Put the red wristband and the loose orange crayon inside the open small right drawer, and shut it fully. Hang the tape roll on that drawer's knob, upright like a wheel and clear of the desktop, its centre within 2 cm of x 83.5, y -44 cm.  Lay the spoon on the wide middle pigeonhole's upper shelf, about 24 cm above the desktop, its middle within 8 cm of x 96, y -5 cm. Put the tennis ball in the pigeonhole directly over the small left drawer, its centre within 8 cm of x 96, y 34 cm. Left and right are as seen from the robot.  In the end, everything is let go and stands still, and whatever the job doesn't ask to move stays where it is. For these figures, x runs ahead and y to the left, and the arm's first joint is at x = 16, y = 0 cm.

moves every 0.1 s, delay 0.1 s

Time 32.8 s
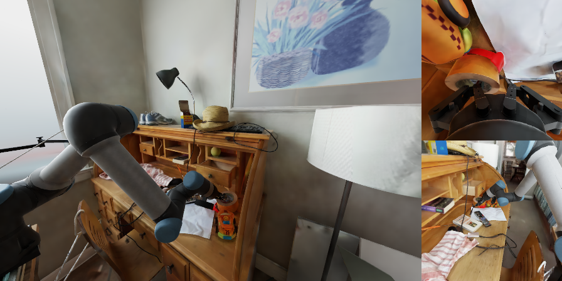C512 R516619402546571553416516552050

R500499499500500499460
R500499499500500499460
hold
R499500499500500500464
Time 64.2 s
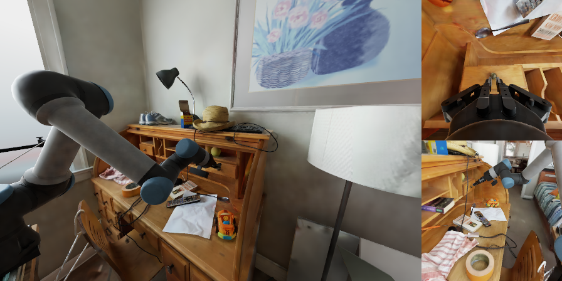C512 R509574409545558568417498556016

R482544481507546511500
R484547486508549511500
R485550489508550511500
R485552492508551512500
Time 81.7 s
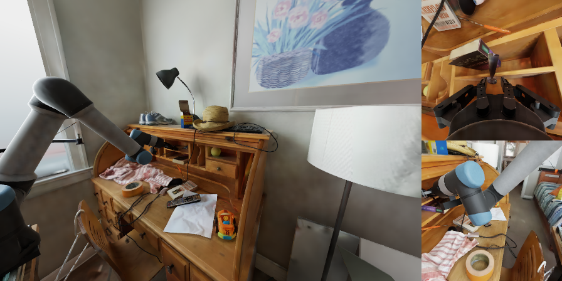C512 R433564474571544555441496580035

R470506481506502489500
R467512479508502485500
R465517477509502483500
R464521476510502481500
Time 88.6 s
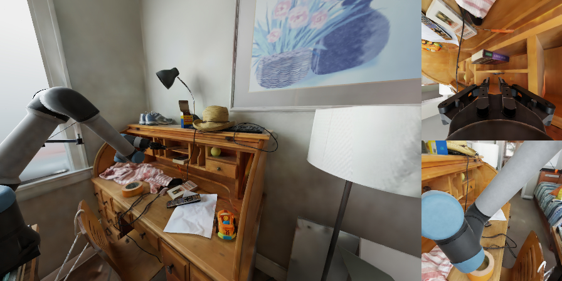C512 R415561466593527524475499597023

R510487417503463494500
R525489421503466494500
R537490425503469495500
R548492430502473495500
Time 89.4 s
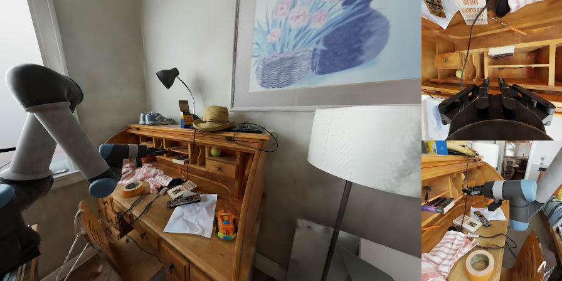C512 R431557432570519568431499572023

R572497443502484498500
R576498447502486498500
R580499450502488498500
R582499454502491499500
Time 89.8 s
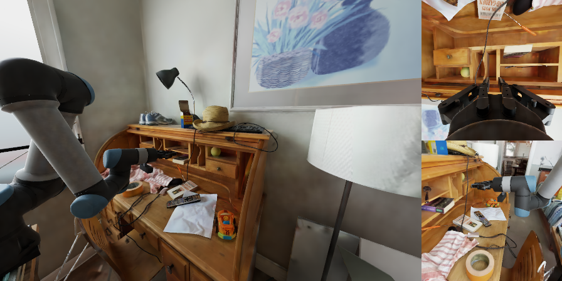C512 R445556421561517577422500562023

R584500456502493499500
R586500458502494499500
R587500460502495499500
R588501473501495499500
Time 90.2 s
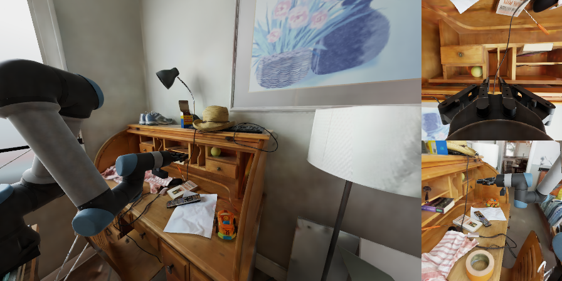C512 R467556410555515582417500556023

R588502486501496499500
R581505511501497500500
R575506533
R554506534
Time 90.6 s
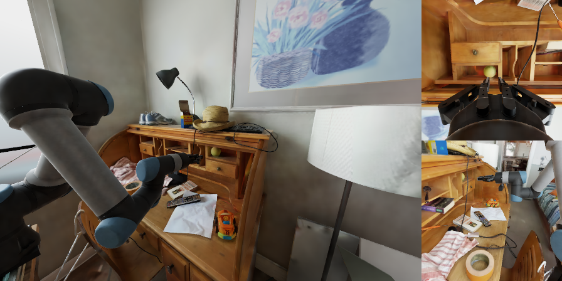C512 R488556406552514584415500553023

R536505529
R520504519
R510504511
R505504506
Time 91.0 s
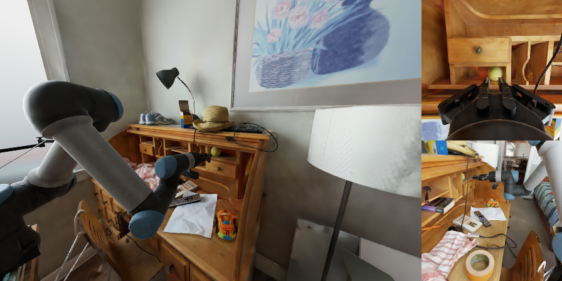C512 R497556413552513585415500552023

R503503504
R502503502
R501502501
hold
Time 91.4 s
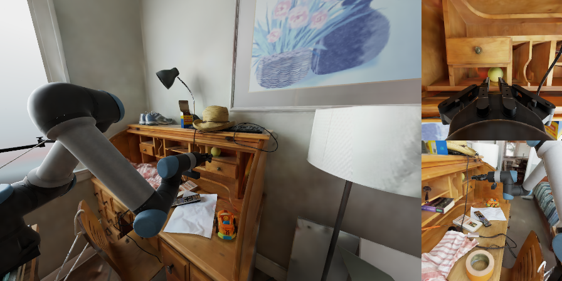C512 R499557414551513585415500552023

hold
hold
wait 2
R500500499500500500540
R500500500500500500540
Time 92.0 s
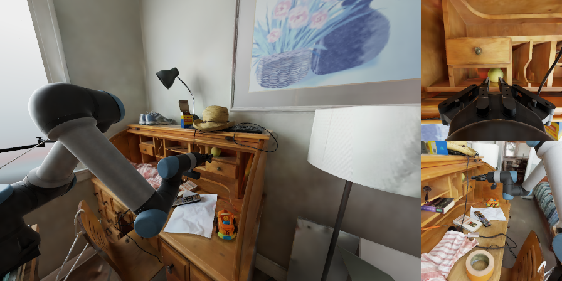C512 R499557414551514585415499552023

R500499500500500500540
R500499500500500500540
R500499500500500500540
R500499500500500500534
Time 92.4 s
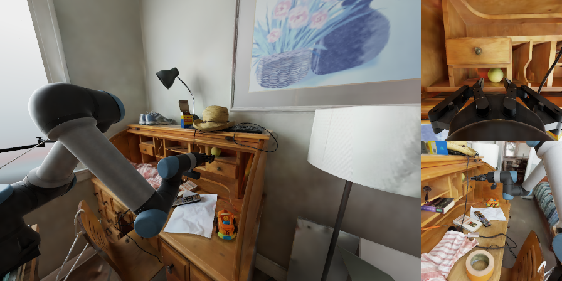C512 R499557414551514585415499552057

R500499500500500500522
R499499500500500499521
R499499500500500499509
R499499500
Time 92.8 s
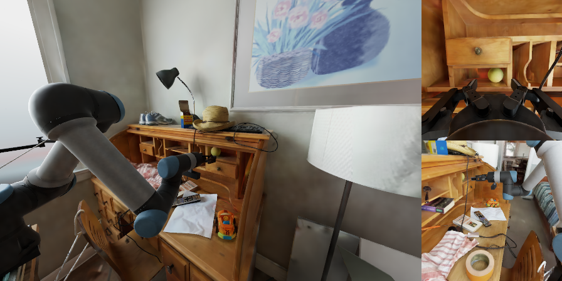C512 R499557414551514585415499552084

hold
hold
hold
hold
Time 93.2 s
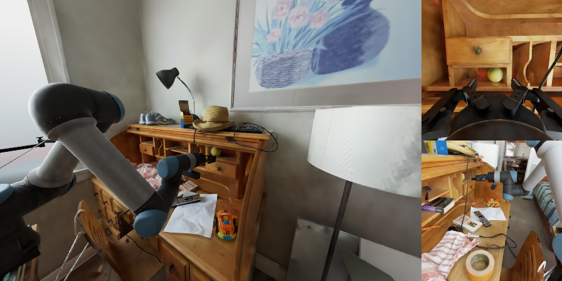C512 R499557414552513585415500552084

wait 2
R509501510501490500500
R517502521503480499500
R524503530505471498500
R529503536506465498500
R529503537505470498500
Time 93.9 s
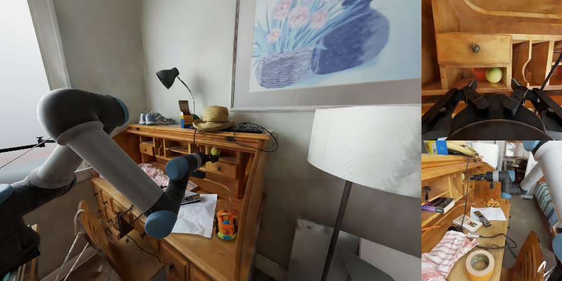C512 R501557417543512589410500544084

R527503537504477499500
R519503528503485499500
R513503520502492500500
R507503512501496500500
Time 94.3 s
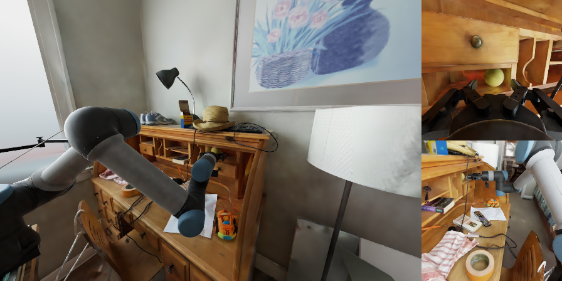C512 R508557426520507598402500520084

R503503507
R502503504
R501503503
R501503502
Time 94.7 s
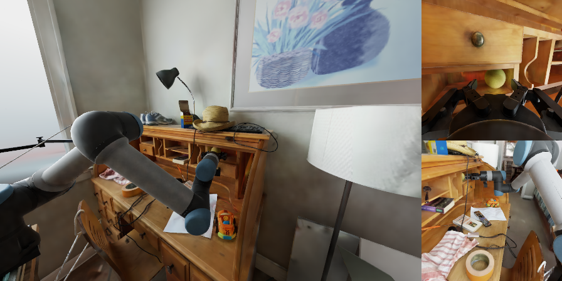C512 R509557428518506598402500518084

R500502502
hold
hold
hold
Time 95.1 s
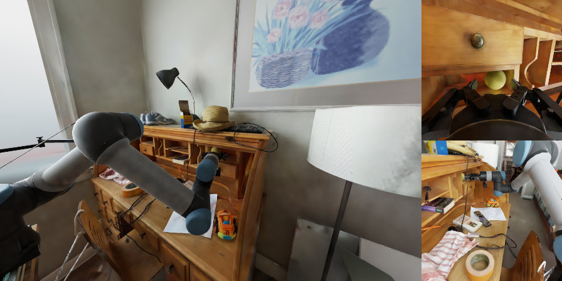C512 R509558429518507598402500518084

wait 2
R500500500
R501500501
R501500502
R502500503
R502500503
R502500504
R502500503
R502500503
R502500503
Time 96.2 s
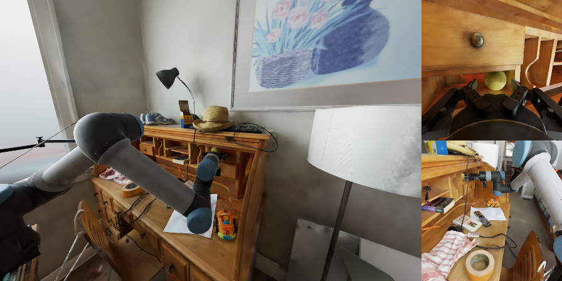C512 R509558430518507598402500518084

R502500503
R503500504
R503500504
R503500504
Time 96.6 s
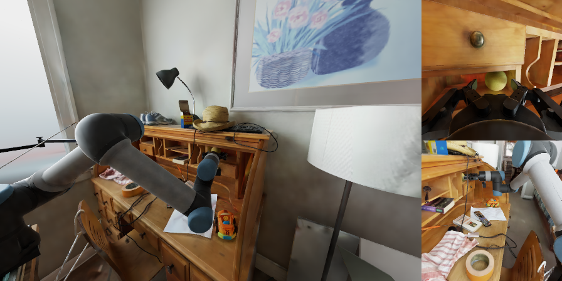C512 R510558431518507598402500518084

R502500503
R502500503
R502500503
R503500504
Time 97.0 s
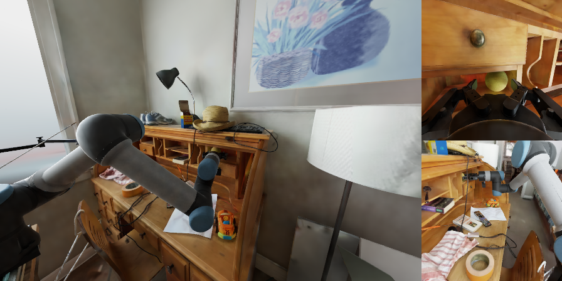C512 R510558431518507598402500518084

R503500504
R503500504
R503500504
R503501503
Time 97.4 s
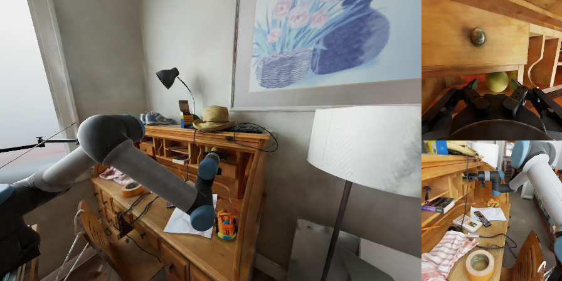C512 R511557432518507598402500518084

R503501503
R503501503
R503500504
R502500504
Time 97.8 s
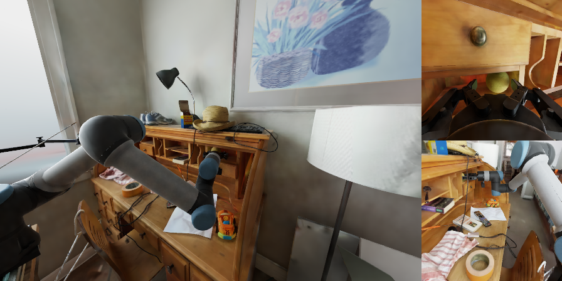C512 R511558433518507598402500518084

R502500504
R502500504
R503500504
R503500504
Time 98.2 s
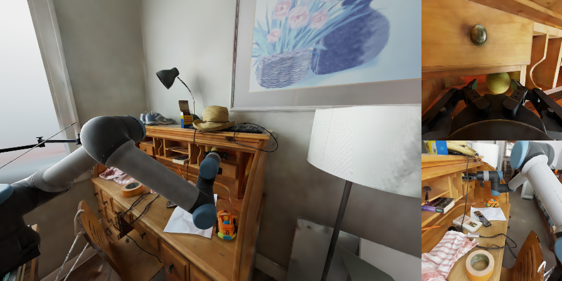C512 R512558434518507598402500518084

R503500504
R503501504
R503501503
R503501503
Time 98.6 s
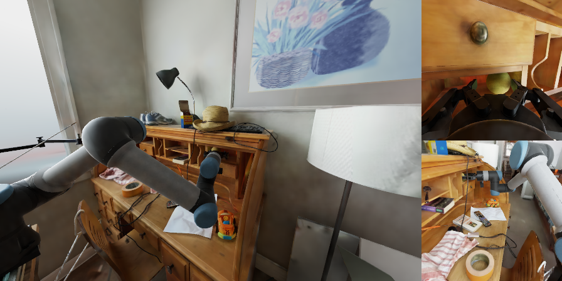C512 R512558435518507598402500518084

R503500503
R503500503
R503500503
R503500503
